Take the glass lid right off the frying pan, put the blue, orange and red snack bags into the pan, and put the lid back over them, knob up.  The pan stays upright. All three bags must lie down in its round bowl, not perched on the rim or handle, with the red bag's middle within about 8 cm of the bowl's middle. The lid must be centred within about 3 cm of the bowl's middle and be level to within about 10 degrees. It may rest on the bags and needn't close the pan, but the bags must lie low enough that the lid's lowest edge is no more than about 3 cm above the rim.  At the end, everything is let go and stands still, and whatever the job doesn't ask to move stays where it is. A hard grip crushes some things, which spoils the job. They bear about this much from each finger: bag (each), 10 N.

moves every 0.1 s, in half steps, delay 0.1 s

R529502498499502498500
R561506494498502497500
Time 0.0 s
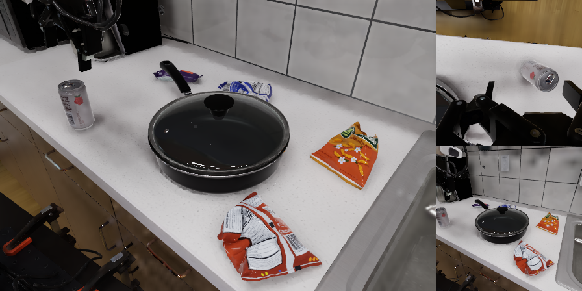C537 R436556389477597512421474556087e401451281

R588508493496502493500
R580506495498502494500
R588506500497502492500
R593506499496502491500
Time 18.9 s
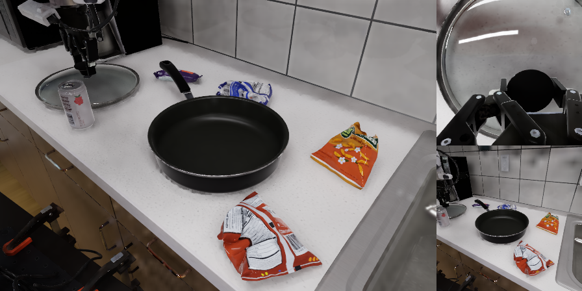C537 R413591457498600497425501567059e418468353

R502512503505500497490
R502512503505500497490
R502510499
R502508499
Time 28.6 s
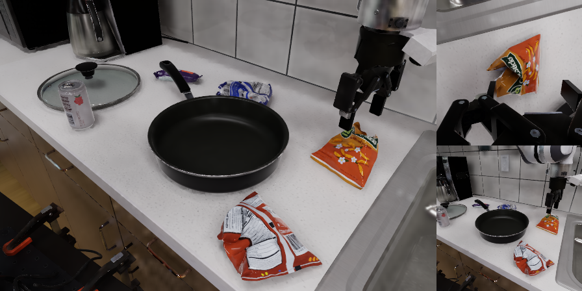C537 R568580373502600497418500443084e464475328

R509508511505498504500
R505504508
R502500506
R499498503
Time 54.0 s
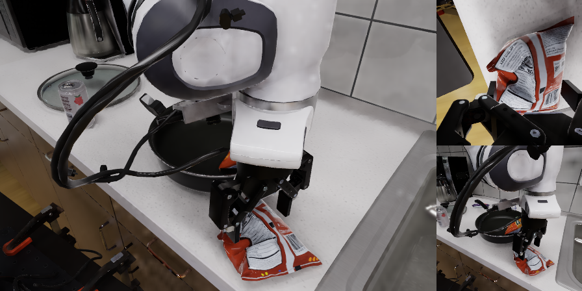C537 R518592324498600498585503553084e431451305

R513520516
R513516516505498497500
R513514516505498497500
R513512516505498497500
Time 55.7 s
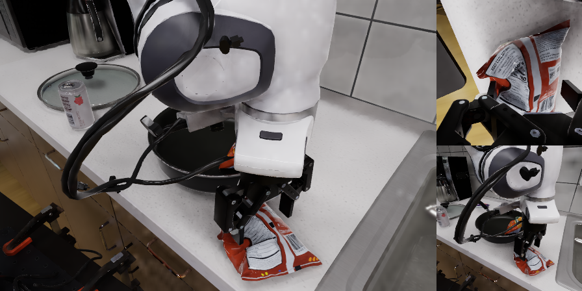C537 R520595326500600500585500553083e434452307

R499498498500500500460
R499498498500500500467
R499498498500500500476
R499498498500500500485
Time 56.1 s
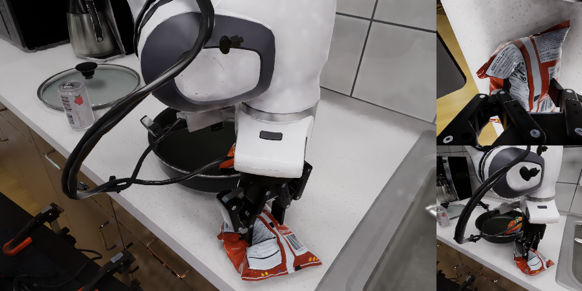C537 R520595326500600500585500553048e434452307

R499498498500500500495
hold
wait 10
R497484499
R497468499
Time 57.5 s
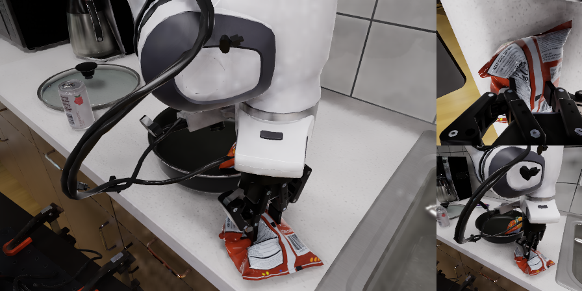C537 R520595326500600500585500553038e433451307

R497428499
R497394499
R497378502
R494378506
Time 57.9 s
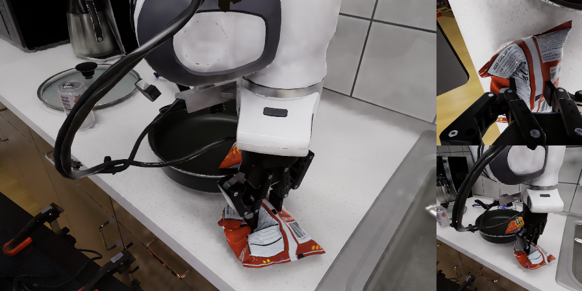C537 R519586327499600502584500554038e428450304

R484402523
R475428538
R464460559493492500500
R459482572493482500500
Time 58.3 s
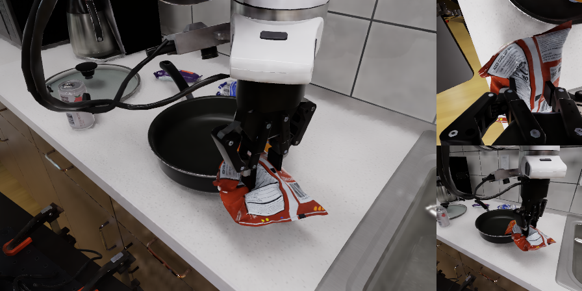C537 R517571330500600503583499555038e417448298

R463496567493482500500
R460504567494474499500
R456506569494468499500
R466504553494472499500
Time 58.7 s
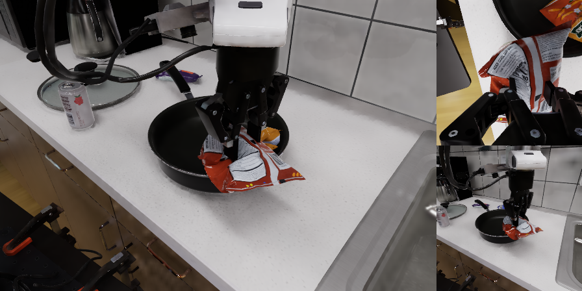C537 R511569342499600502576499565038e414448298

R463502557496466498500
R461502561496458498500
R456502572496452498500
R453502578497450499500
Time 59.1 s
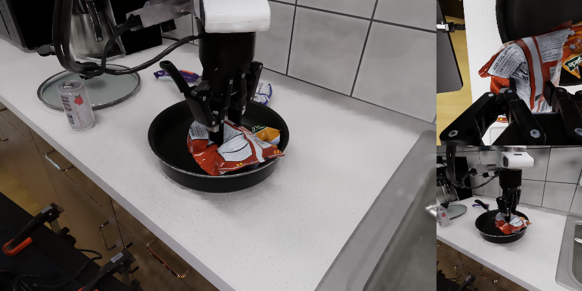C537 R506569352499600501563500578038e414448299

R451502582497450499500
R452504581499452498500
R464504562499464498500
R469510556500470500500
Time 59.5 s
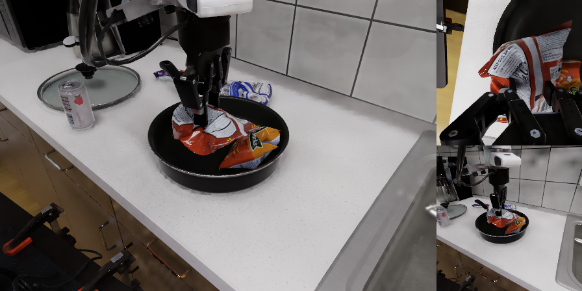C537 R498569364500600500541500591038e413448300

R476514551500476500500
R479518549500480500500
R487520542500486500500
R492528536501490502500
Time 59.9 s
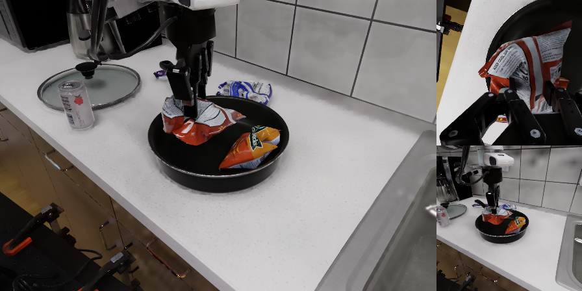C537 R493569370500600499529501596038e413448301

R500534529501494502500
R503536527503496501500
R506536527502496499500
R505534526
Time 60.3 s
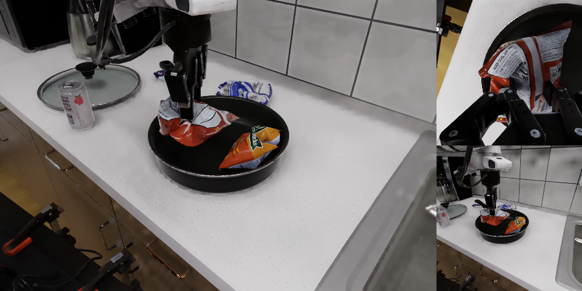C537 R492572371499600499525502597038e414448302

R503534527503496498500
R504532524
R503530522
R503524519
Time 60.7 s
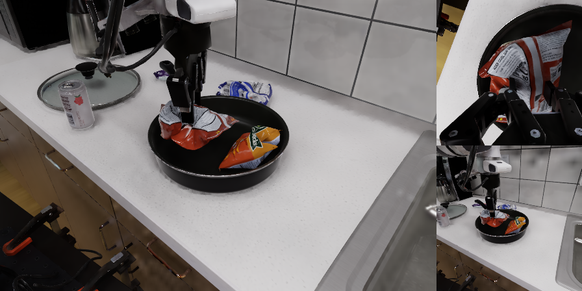C537 R492574373499600499523501597038e416448304

R502520518
R502516518
R502516518
R502514518
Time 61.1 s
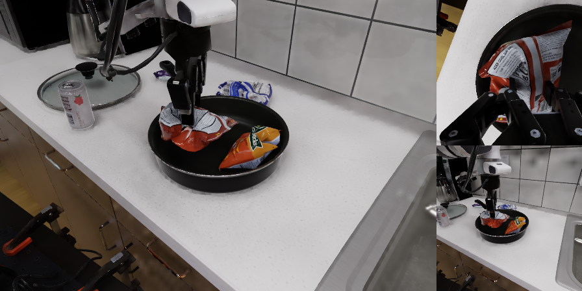C537 R492575373499600499523501597038e417448305

R502514513
R503510508
R502506503
hold
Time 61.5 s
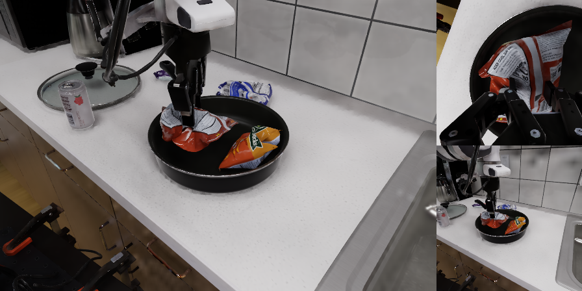C537 R492577375500600500523500597038e418448306

hold
R502496499
R502496499
R502496499
R502496499
R502496499
R502496499
R502496499
hold
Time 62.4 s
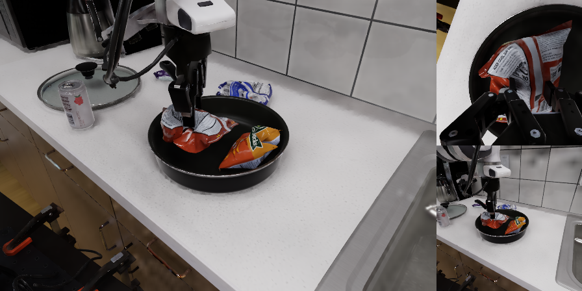C537 R492577375500600500523500597038e418448307

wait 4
R499506498
R499512498
R499518498
R499524498
R499530498
R499534498
R499536498
R500536500
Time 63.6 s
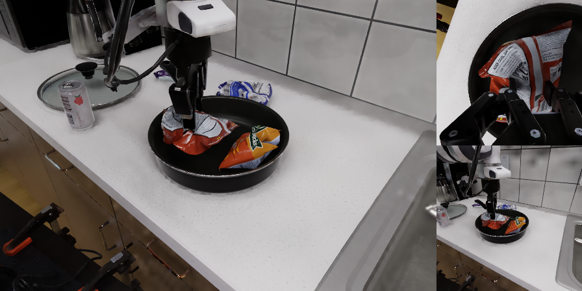C537 R492579375500600500523500597038e419449308

R500536500
R500536500
R500532500
R500532500
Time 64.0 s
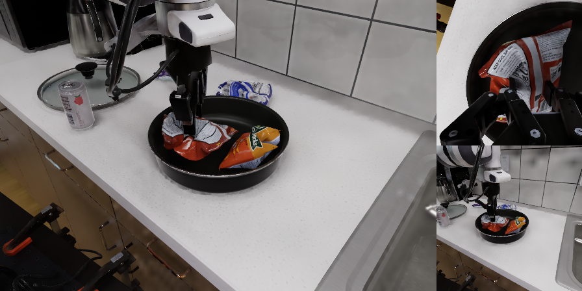C537 R492582375500600500523500597038e420449309

R500532500
R500534500
R500536500
R500536500
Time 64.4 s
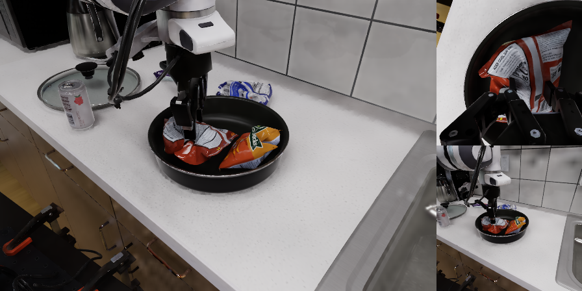C537 R492585375500600500523500597038e422449311

R500536500
R500536500
R499536498
R499534498
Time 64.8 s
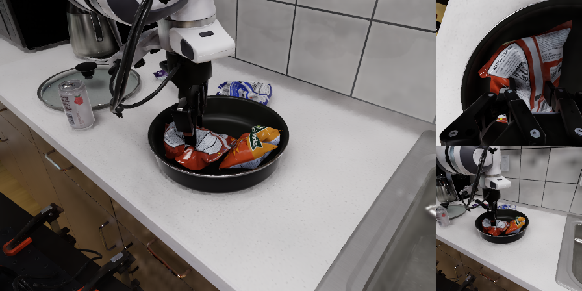C537 R492588375500600500523500597038e424450312

R499534498
R499532498
R499526498
R499522498
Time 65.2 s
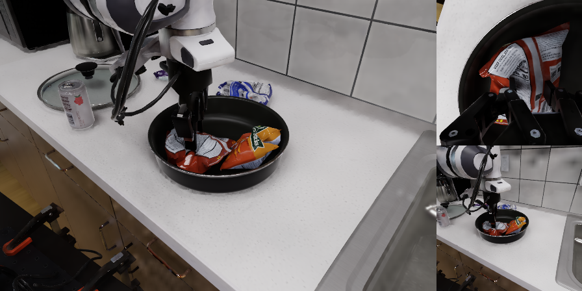C537 R492591375500600500523500597038e425450314

R499518498
R499514498
R499514498
R499514498
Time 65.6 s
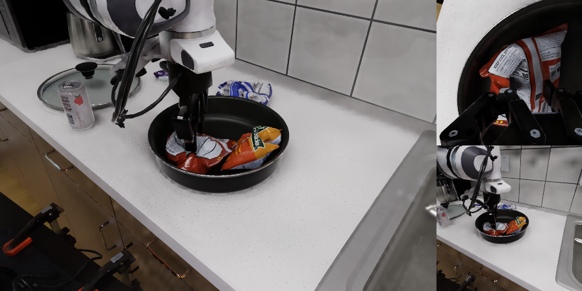C537 R492591375500600500523500597038e426451314

R499512498
R499510498
R500506500
hold
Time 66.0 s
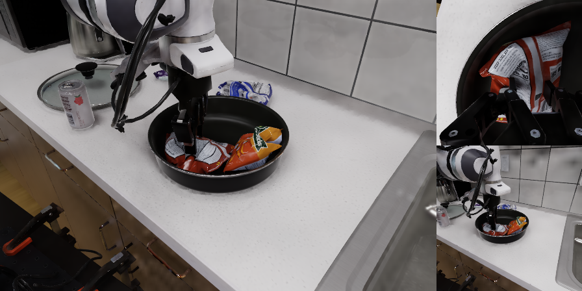C537 R492593375500600500523500597038e426451315

hold
hold
hold
R500498500498498501518
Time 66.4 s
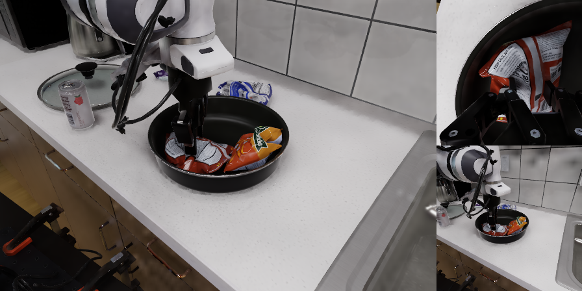C537 R492593375500600500523500597038e426451315

R500498500498498501518
R500498500498498501516
R500498500498500501507
hold
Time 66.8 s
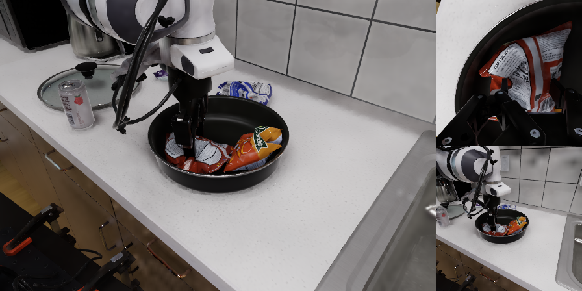C537 R492593375500600500522500597056e426451315

hold
hold
hold
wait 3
R500486500
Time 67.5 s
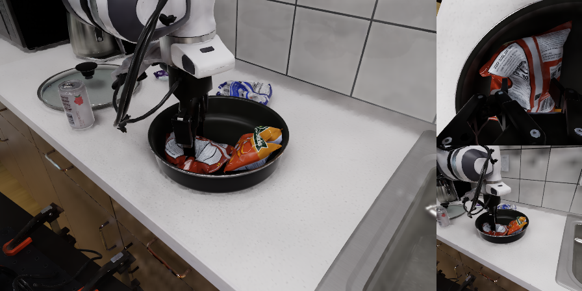C537 R492593375499600500522500597056e426451315

R500470500
R500440500
R500412500
R506412517
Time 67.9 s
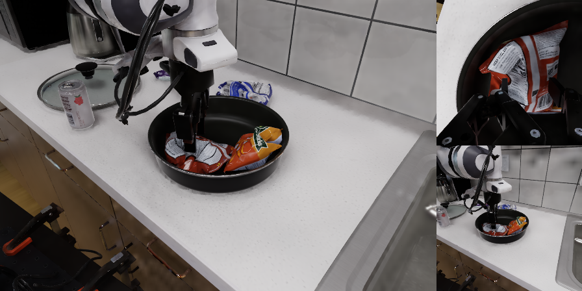C537 R493590376498600499522501597056e425450314

R512422533
R522450555
R528476572
R532494579499500498500
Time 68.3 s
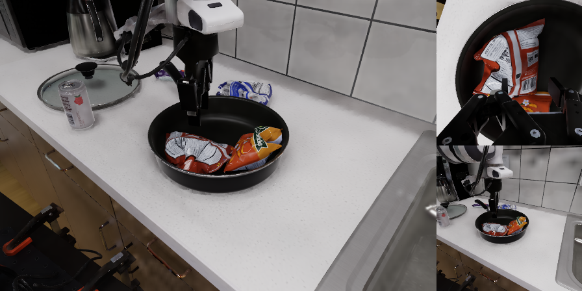C537 R495578381499600500521500598056e422450312

R538506588
R541512593
R543512596
R544512598498500501500
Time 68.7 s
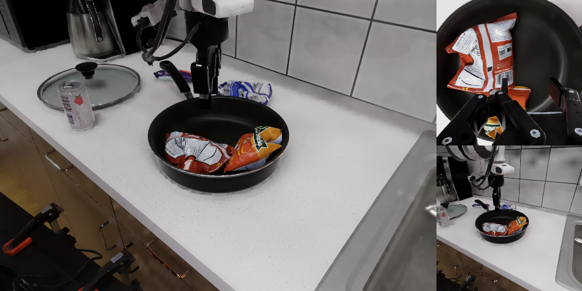C537 R500577392500600500520500598056e427452318

R545512599
R544510598
R545510599
R544510600498502501500
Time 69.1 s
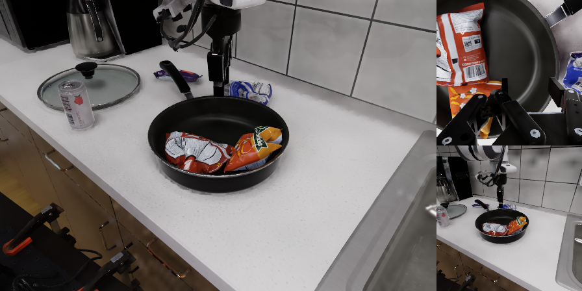C537 R506577405500600500519500598056e434456327

R544510600
R545510602499500503500
R544512598
R542512590
